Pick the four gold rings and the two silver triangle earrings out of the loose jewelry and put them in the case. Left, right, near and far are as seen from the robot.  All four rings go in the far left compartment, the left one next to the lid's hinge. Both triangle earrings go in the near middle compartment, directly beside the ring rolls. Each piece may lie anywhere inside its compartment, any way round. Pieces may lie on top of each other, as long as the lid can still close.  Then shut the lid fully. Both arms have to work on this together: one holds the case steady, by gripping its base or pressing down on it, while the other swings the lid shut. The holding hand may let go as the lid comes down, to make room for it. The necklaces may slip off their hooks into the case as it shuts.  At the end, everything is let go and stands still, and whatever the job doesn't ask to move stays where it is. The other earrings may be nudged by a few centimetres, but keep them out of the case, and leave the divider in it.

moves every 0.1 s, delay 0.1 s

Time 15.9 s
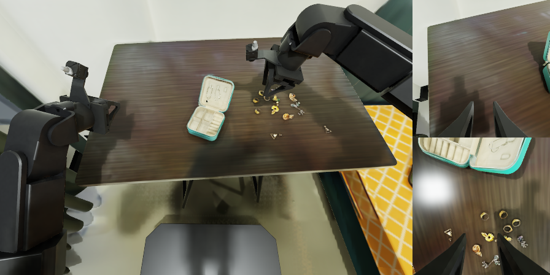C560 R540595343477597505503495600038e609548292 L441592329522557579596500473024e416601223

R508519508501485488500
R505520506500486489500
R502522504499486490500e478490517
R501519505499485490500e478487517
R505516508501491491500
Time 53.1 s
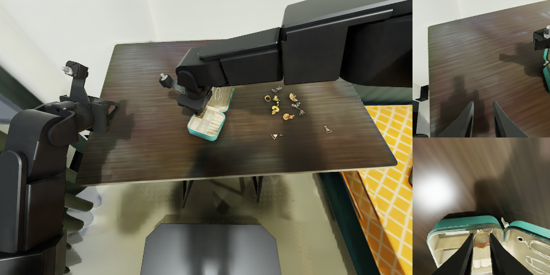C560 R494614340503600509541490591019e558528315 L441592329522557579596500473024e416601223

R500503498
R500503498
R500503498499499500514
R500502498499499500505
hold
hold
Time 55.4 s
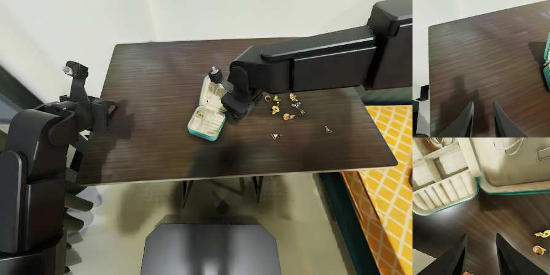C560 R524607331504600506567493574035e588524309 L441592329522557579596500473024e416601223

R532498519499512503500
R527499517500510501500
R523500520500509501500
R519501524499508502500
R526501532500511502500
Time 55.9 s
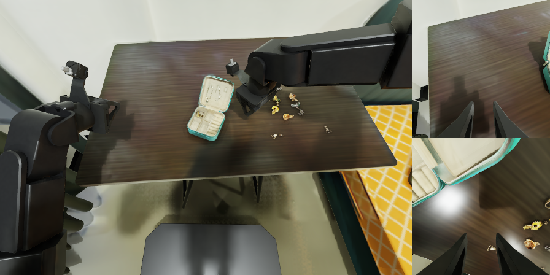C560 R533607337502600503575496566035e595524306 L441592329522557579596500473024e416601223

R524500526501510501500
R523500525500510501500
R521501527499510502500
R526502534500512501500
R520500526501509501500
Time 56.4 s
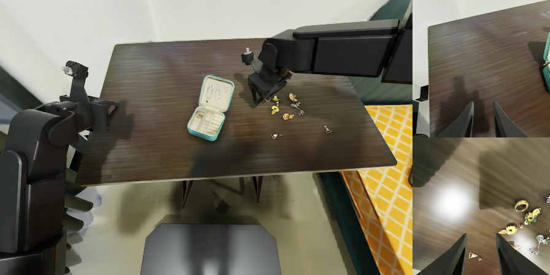C560 R543609349501600502584498555035e597525305 L441592329522557579596500473024e416601223

R516504521500508501500
R513508517499507502500
R514510518500508501500
R509507515500506501500
R504504513500504502500
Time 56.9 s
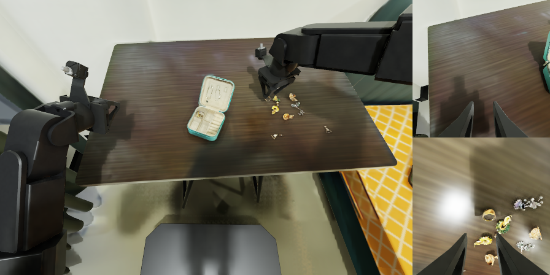C560 R552613357502600501590498545035e596527305 L441592329522557579596500473024e416601223

R501501509501503502500
R500503505
R499504503
R499506503
R498505503
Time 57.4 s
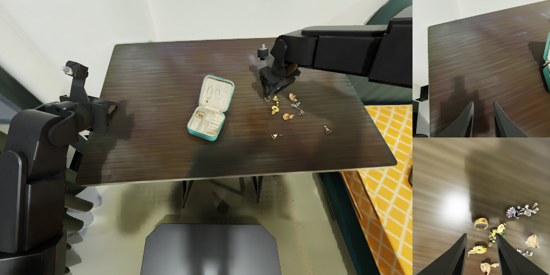C560 R554616360501600501591499542035e595529306 L441592329522557579596500473024e416601223

R498505503
R499505503
R499502503
R499500502
R498498502
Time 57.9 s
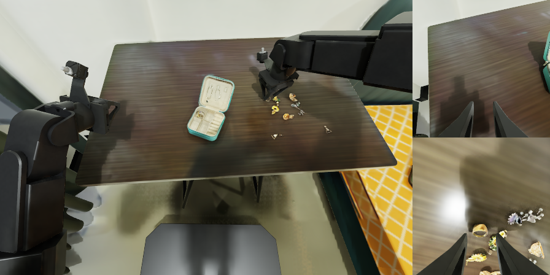C560 R554619360501600501591499542035e594531306 L441592329522557579596500473024e416601223

R497498502
R497498502
R497498501
R498498501
R499498501
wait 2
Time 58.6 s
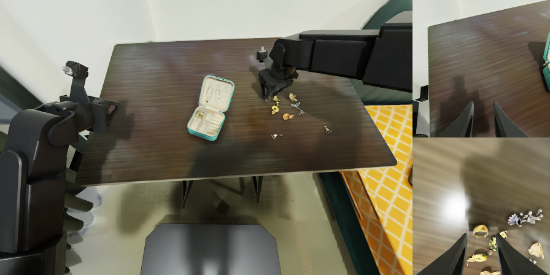C560 R553619360500600501591500541035e594531306 L441592329522557579596500473024e416601223

hold
R500503499
R500505498
R500508497
R500509497
R500508498
R501506500
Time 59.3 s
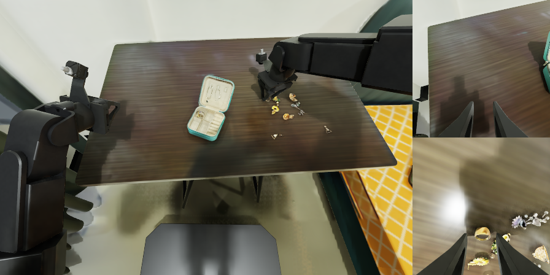C560 R553620360499600501591500542035e594532306 L441592329522557579596500473024e416601223

R501504500
R501503500
R501503500
R501503500
R500503499499500499475
R501502499499500499475
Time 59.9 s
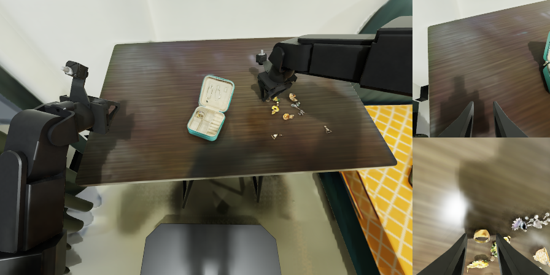C560 R553621360499600501591500541030e594533306 L441592329522557579596500473024e416601223

R500502500500500499486
R501501500500500500492
R501501500500500500492
R502501500500500500492
R501489499
R500478498
R491463492501498500490
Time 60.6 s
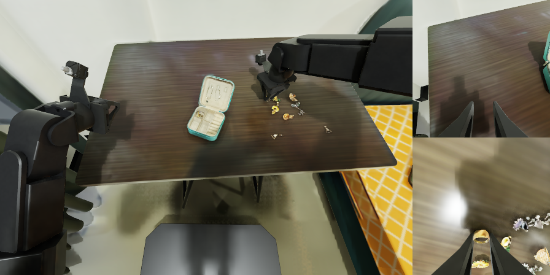C560 R553621359500600500591500541019e594532306 L441592329522557579596500473024e416601223

R484451489502495500490
R475459482503489501490
R470475476503486501490e507488498
R473486472501486500490
R473490472501488501490
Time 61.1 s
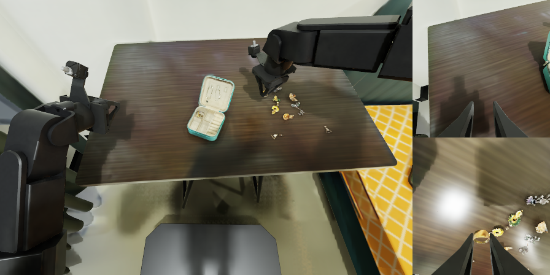C560 R545608351502600501586497551019e596525305 L441592329522557579596500473024e416601223

R473492473502489501490
R471493471501488500490
R468495473501487500490
R463495475501486500490
R463494478502486499490
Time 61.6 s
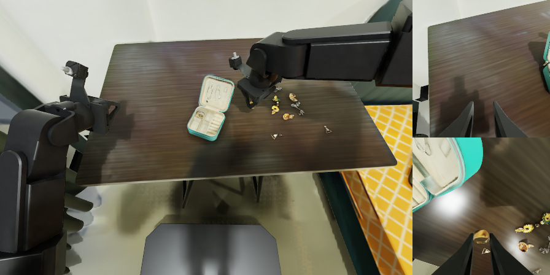C560 R532607340502600503576497565019e594525307 L441592329522557579596500473024e416601223

R463495484502485499490
R461495490502485499490
R464494497503486499490
R465495506503487499490
R469496516503489499490
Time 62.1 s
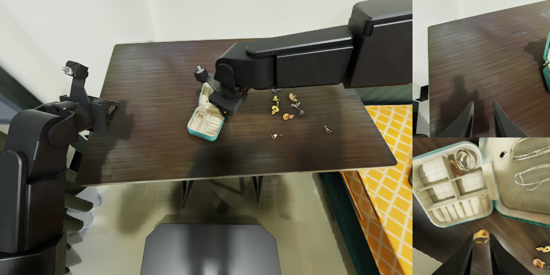C560 R513607332502600504558496581019e581526311 L441592329522557579596500473024e416601223

R471496521503491498490
R483495517503495498490
R487498516503496499490
R489501515503495499490
R487502516503496498490e478493503
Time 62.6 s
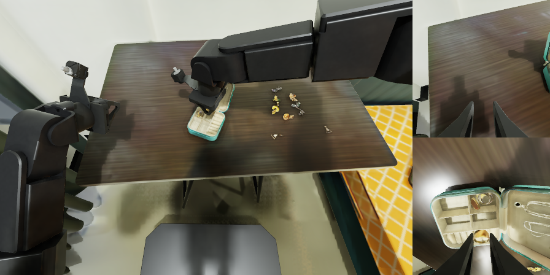C560 R502608337502600506546494589019e569526314 L441592329522557579596500473024e416601223

R485501510502495499490e478493502
R490499510502496499490
R497495511
R500498510
R499500507
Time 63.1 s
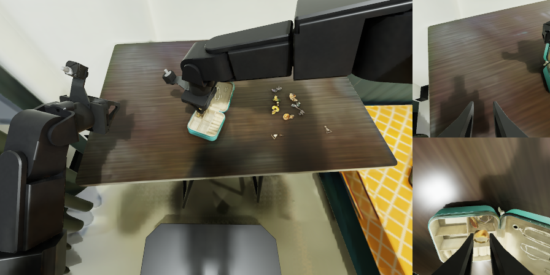C560 R497611340503600507541492591019e561526315 L441592329522557579596500473024e416601223

R497502505
R497504504
R498505503
R499506501
R500505500
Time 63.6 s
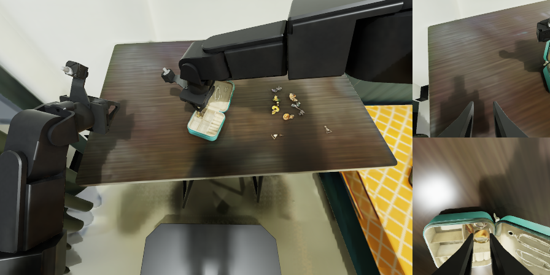C560 R495612342502600508541491591019e559526315 L441592329522557579596500473024e416601223

R500502500
hold
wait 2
R500502500
R500503499
R500504499
